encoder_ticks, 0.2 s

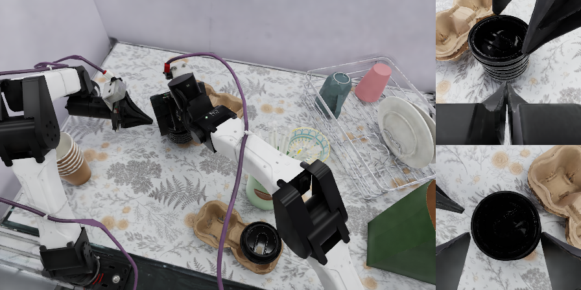R joints 51 138 120 -16 5 11, 415 198 108, 59 58 -57, 65 -75 -9, 87. L joints 20 126 88 -73 76 113, 396 283 85, 26 -94 -21, -97 -26 -3, 0. Camera -31 -23 750, 51 13 -85, 24 -97 0
2632,3623,3416,1860,2109,2169,87,2273,3480,3044,1220,2914,3333,0

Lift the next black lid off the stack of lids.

2632,3622,3396,1873,2108,2170,82,2273,3480,3044,1220,2914,3333,0
